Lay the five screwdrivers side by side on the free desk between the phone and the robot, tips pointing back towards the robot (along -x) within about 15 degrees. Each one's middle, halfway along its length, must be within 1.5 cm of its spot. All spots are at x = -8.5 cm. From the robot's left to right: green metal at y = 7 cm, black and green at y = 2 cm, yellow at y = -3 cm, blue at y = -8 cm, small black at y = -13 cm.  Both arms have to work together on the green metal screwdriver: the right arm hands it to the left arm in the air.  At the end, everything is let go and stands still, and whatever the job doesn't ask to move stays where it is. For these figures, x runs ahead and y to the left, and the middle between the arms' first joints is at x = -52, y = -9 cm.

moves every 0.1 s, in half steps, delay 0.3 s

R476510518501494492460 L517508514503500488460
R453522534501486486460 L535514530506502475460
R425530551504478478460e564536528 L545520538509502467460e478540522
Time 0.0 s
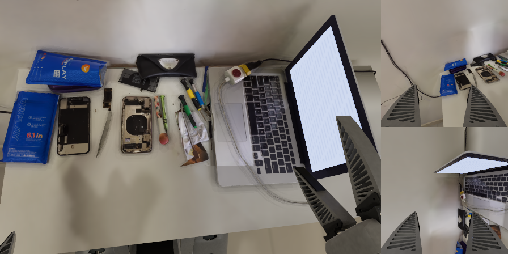C569 R560584276491534594503594466119e542593125 L433602245490537592596529499118e467567084

R412536562507474473460e574542541 L546520543509502467460e466542521
R408540561505472470460 L548526541505504466461
R406540559505472468473 L548526543505502466486
R404540557505472466488 L548528541503502464500e483542532
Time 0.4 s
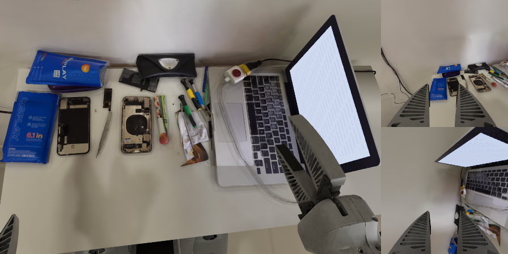C569 R551589282486534593513594467066e546596128 L439604250496534594599513499066e467571087

R402544555505470466500 L550528541501504464500e471540531
R406550553506470462500 L548534539499504468500
R411554550504470458500 L548534539497504466500
R417560544504468458500 L553536537495506463500e482540542
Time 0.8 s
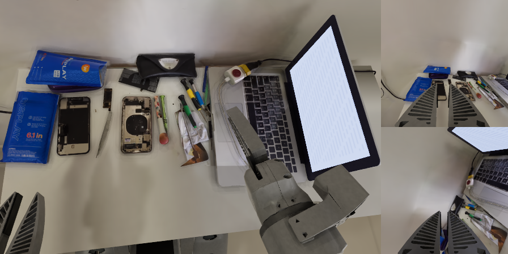C569 R529600294475537589543587476015e556603141 L451610258508530595599484497026e464580094

R430564543502470456500e508508585 L551536537493506465500e470540541
R442568541502472454500e502504583 L549540533489508469500
R448568539502472456500 L549536533489508469500
R470570537500474456500 L547530533489508469500e481536552
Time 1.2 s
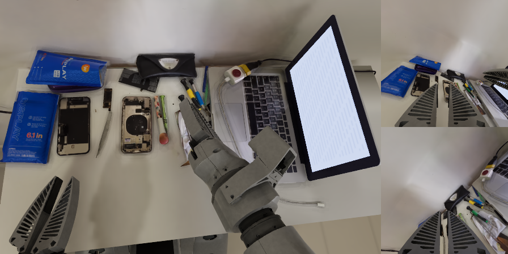C569 R512613303467544584569571490015e561606157 L462618266519529594591459494026e462588102

R488568537500478454500 L545528530487508469500e471534551
R501558532500482460500e500492562 L532528521488508479500
R507550529499486466500e493490550 L526520519492506483500
R500536520500488476500 L513508511497502492500
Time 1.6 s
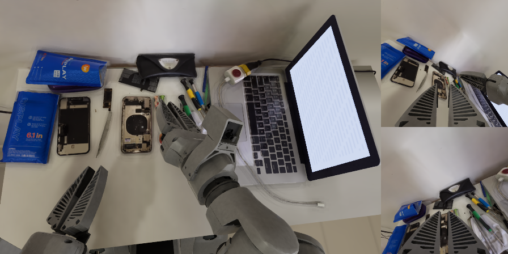C569 R502627308467553578587550503015e563607171 L471624271530530591580440494026e460594110

R500526516500490482500 L503500506e470502501
R503514510499496490500 Le468500497
R501502506e492498503 L496506498
hold
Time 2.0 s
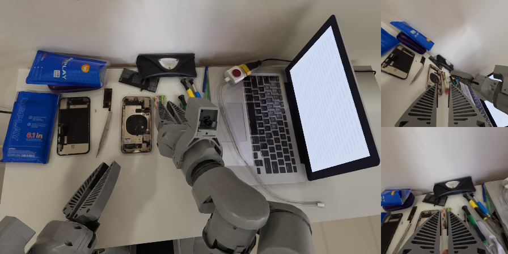C569 R503639314473562574596526514015e563605181 L477628274537531587572431494026e458598117

hold
hold
hold
hold
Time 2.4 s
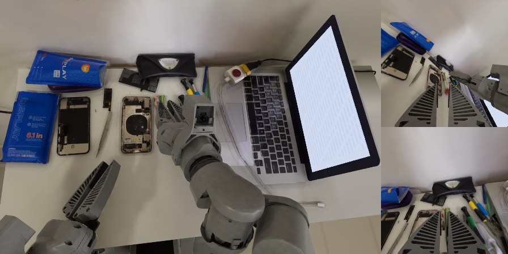C569 R503640315474563574596523515015e563605183 L477629274537532587572431494026e454598116

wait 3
R501510512
R500518524500498500500
R497520534
R495524534
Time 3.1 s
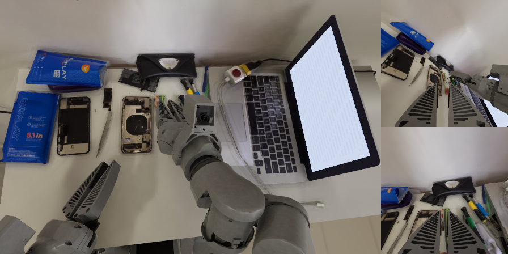C569 R503640315474563573596523515015e563604184 L477629274537532587572431494026e454598116

R496522524
R497520514
R497514508
R498508504
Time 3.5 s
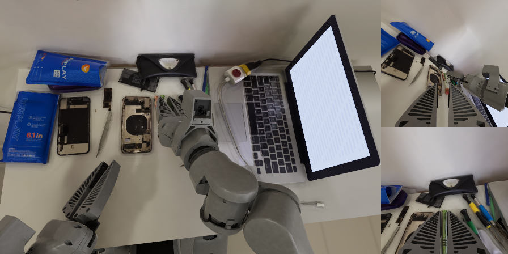C569 R503646320473563573596523515015e563604187 L477629274537532587572431494026e454598116

R498502502
R496502500
R496502500502498498485
R498502500500498498485
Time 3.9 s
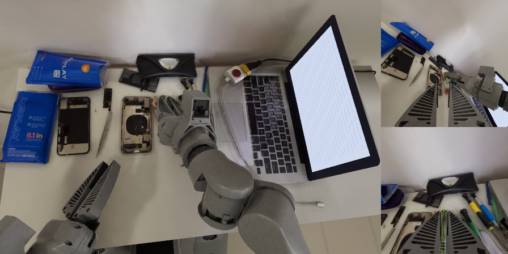C569 R503648322473563573596523515015e563604187 L477629274537532587572431494026e454598116

R498502500500500500489
R498502500500500500489
R498500498500500500489
R499484494
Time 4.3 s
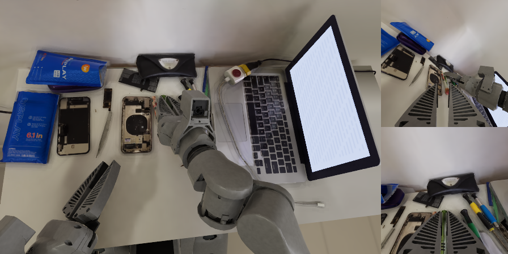C569 R503649322473562574596523516011e563604187 L477629274537532587572431494026e454598116

R501468490
R501456490
R501454490
R499470494
R498488498e488500497
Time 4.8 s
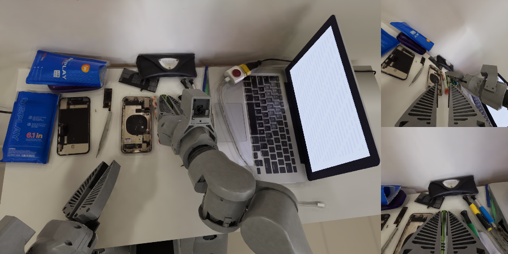C569 R503645321474562573596522516011e563603187 L477629274537532587572431494026e454598116

hold
hold
hold
R502496502
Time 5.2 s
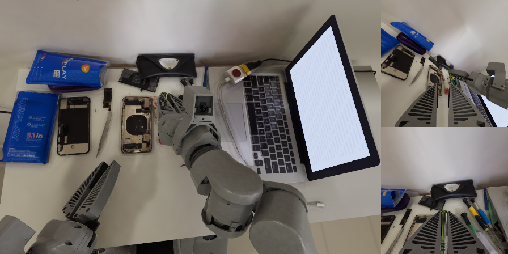C569 R503640320473563573596522516011e562603187 L477629274537532587572431494026e454598116

R502498502
hold
hold
R483492484501500512490
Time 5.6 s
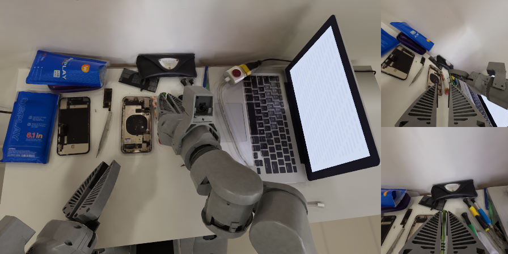C569 R503640319473562573596522516011e561604187 L477629274537532587572431494026e454598116

R467484467504500524490
R449480443505500537490
R439478428504500543490
R439480424504502545490
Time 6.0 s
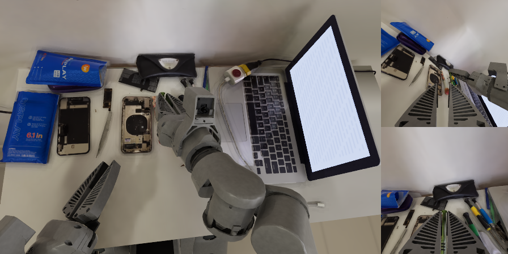C569 R501638318470560574595527516011e562604183 L477629274537532587572431494026e454598116

R441482428502502542490
R450486437503500536490
R457488448503500530490
R468492459502500522490
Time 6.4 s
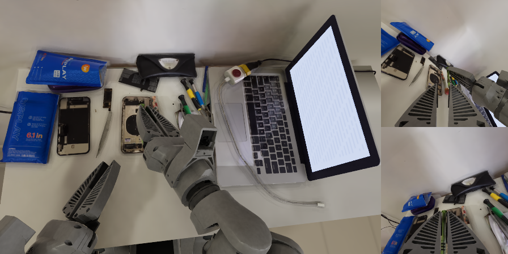C569 R489632306455545577583553518011e563607167 L477629274537532587572431494026e454598116

R473494467500500516490
R486496483501500510490
R493500493
R496502498
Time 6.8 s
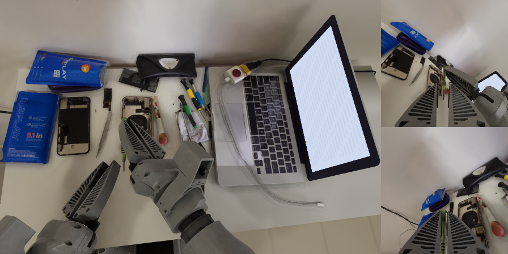C569 R482629297447534578571568519011e563606154 L477629274537532587572431494026e454598116

hold
hold
hold
hold
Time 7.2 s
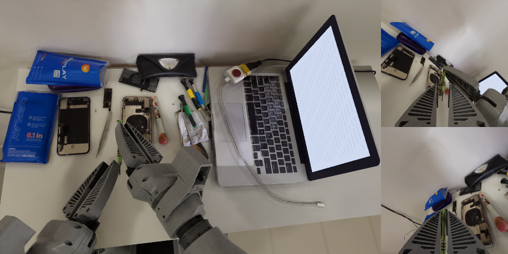C569 R480629295446532578569570519011e563606152 L477629274537532587572431494026e454598116

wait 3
L506506517500502500500
L511514531502504500500
L512512537504504500500
L510508537506504501500e469512531
L505502527e470508521
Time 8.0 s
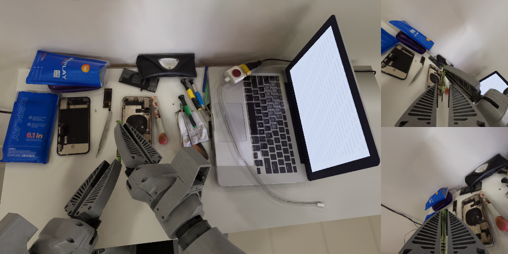C569 R480629295446532578569570519011e562606152 L478630276538532587572431494026e453599118

L499502514
L501498506500500500473
L500498504500500500474
L500498504500500500492
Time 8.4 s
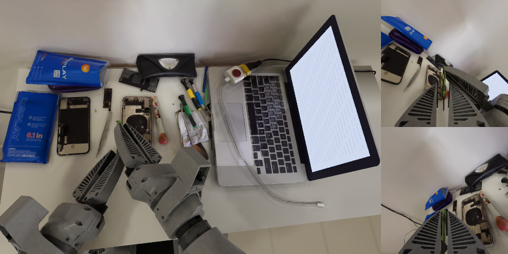C569 R480629295446532578569570519011e562606152 L479632281540530587572431491026e449601123

L500498502500500500492
L500498502500500500492
hold
hold
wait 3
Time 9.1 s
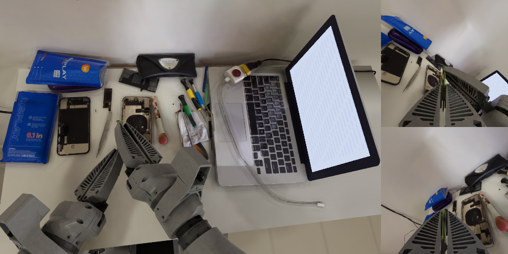C569 R480629295446532578569570519011e562606152 L480632282540530587572431491008e449602123

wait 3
R500500500498500500514
R500500500498500500507
R500500500500500500506
R502496502
R502496502
hold
R516490479
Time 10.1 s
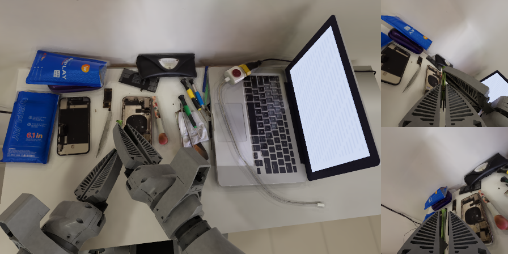C569 R480629295446533578569570519018e562606152 L480632282540530587572431491008e449602123

R532482459500500498500
R557500467500494482500
R576516485499490466500
R581524510500488456500 L483508484496498516492e481492484
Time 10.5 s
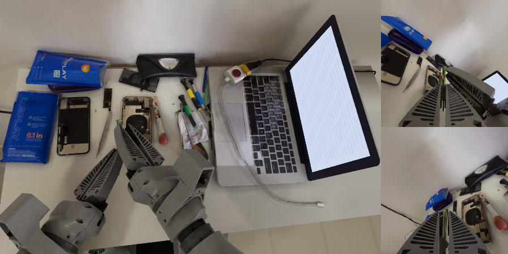C569 R482627293446532578569570519018e564606151 L480632282540530587572431491008e449602123

R578524526500486454500 L467516467491496529492e477488472
R579522534503486452500 L451528447484494543492
R579520536505484450500 L446536437481494550492
R577520536502486454500 L444534434481494550492
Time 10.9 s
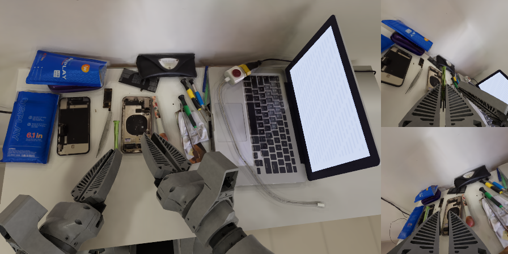C569 R495630290449543575580555523018e574606152 L478632282538532587574433492008e448601123

R579520536502488456500 L442536432481492550492
R569516531504490462500 L450534439483494547492
R560514528503490466500 L455534445484496541492
R546512521501494474500 L471542465490496525492
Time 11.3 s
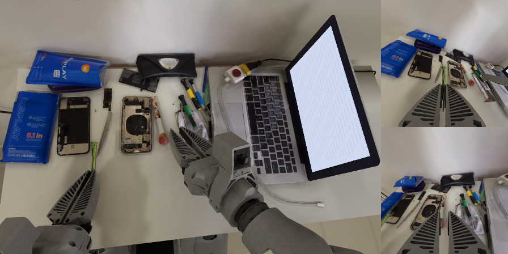C569 R512636297459559570591523534018e584604169 L465638270516553583594466504008e444598116

R538506520502496480500 L488552481495498512492
R519504510501498488500e530482523 L493540489
R509502507e529484517 L497524494
R509496509 L498512496498500502514
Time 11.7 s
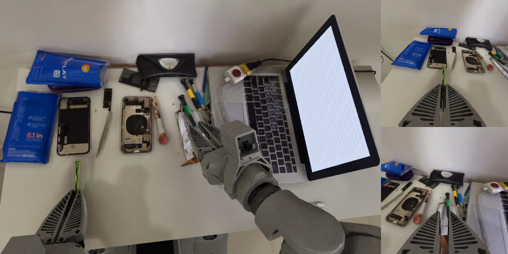C569 R522639301468566568592504539018e589601178 L458644262500561579599488509008e441596113

R504496504 L498508496498500502510
L498506496498500500508
L498504496
L500504498
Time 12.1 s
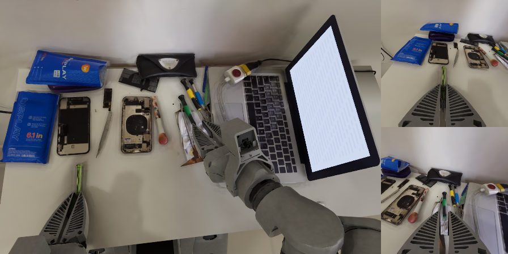C569 R524640302470567568592500540018e593599181 L458648261499562579599490509013e440595112

hold
L496472498
L490442495502500500500
L458430482512498497500
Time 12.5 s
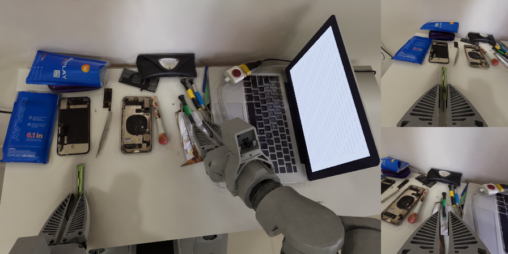C569 R524639302470567568592500540018e593599181 L458648261499562578599490509016e440595112

L431436467521496494500
Re518492504 L436454460518498496500
Re520490504 L444466460517498496500
R507498507 L457474468513498495500e512446443
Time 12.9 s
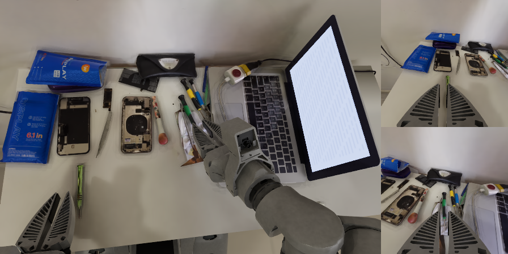C569 R524639302470567568592500540018e593599181 L451637259499557582599488510016e439592107

L466484473508498497500e516460459
L481494486
L495502493
hold
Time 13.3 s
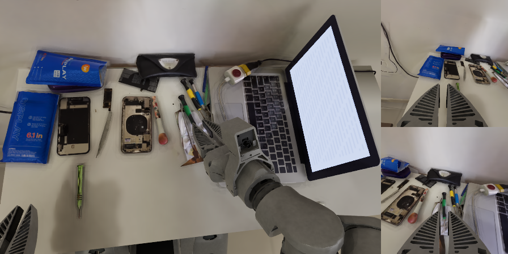C569 R524639302471567568592500540018e595598182 L440629253499547588598484509016e438580093

hold
hold
hold
R495508514
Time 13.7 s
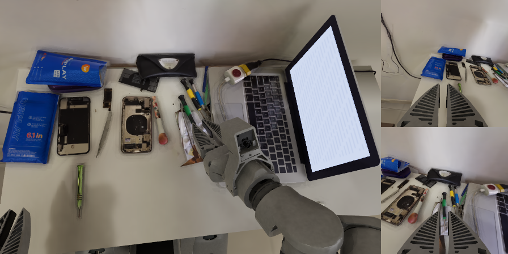C569 R524639302470567568592500540018e595598182 L439629252499546589598484510016e439578091

R489514527
R489518533
R489522533
R492524523
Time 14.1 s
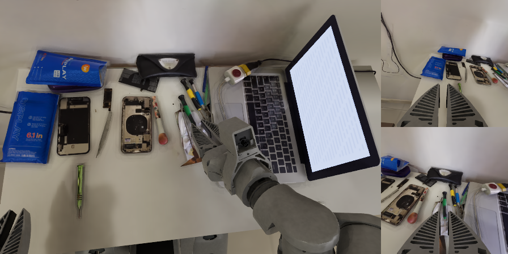C569 R523641302470567568592500540018e595598183 L439629252499546589598483510016e439578091

R494520516
R497514508
R500510504
R500504502
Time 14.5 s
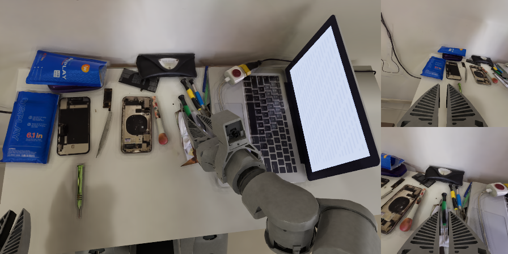C569 R521646308471567568592500540018e593598186 L439629252499546589598483510016e439577091

R500504500
R500502500500498500482
R500502500500498500482
R502502500500498500491
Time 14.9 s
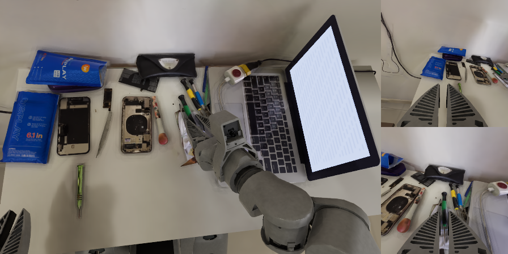C569 R521648309470567568592500540018e592598186 L439629252499546589598483510016e439577091

R502500500502500500491
R502500500500500500491
R503486494
R503468492
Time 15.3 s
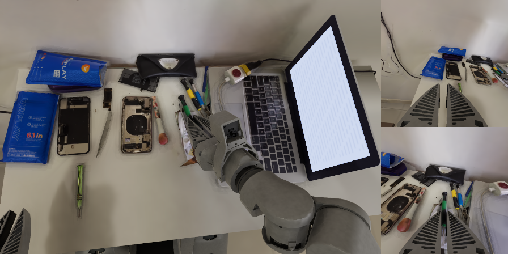C569 R521648309470567568591500540009e593598186 L439629252499546589598483510016e439577091

R503454492
R503454490
R501470494
R498490498
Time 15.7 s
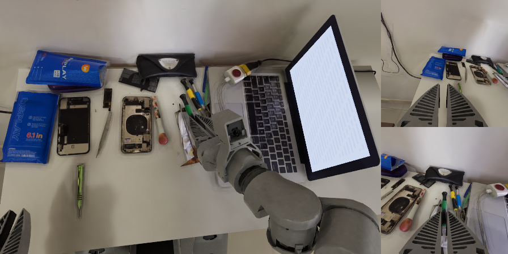C569 R521645308470567568591500540009e593598186 L439629252499546589598483510016e439577091

hold
hold
hold
hold
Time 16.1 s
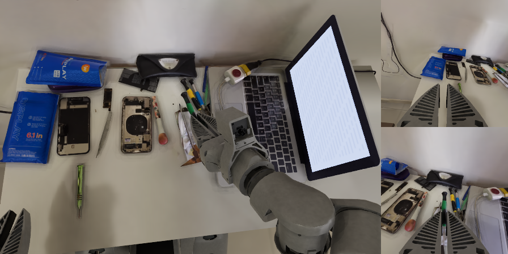C569 R522640307470567568591500541009e593598187 L439629252499546589598483510016e439577091

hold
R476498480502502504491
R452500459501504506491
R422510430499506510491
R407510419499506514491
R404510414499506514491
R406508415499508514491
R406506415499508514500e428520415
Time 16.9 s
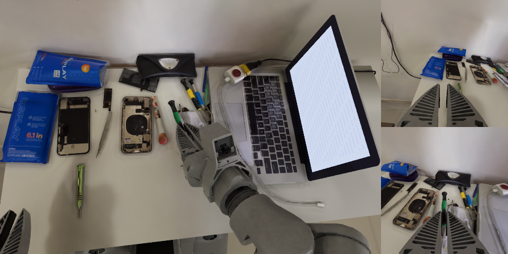C569 R511640298469565569593505538009e587602179 L439629252499546589598483510016e439577091

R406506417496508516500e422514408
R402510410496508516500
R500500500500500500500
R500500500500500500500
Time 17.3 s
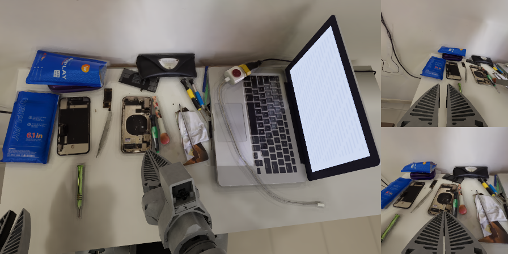C569 R492641281467562571594513533000e576606166 L439629252499546589598483510016e439577091

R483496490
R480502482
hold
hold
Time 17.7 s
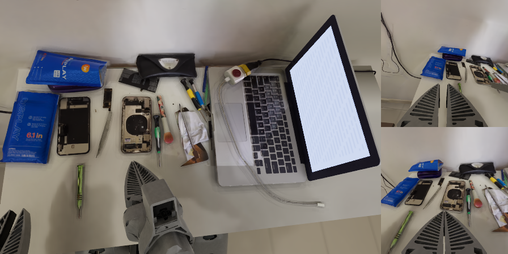C569 R485641276465561571594516531000e570607159 L439629252499546589598483510016e439577091

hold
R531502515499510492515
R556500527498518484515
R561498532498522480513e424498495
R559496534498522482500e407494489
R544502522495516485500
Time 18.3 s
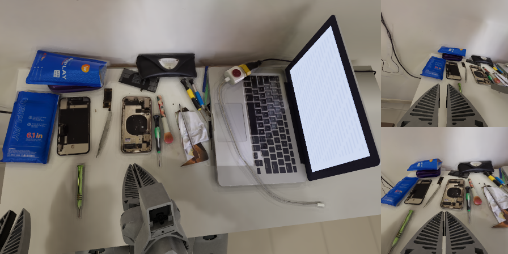C569 R489641276471563572596513526007e567607158 L439629252499546589598483510016e439577091

R533502515497512490500
R517500510499506494500
R504502502e480496494
Re491498493
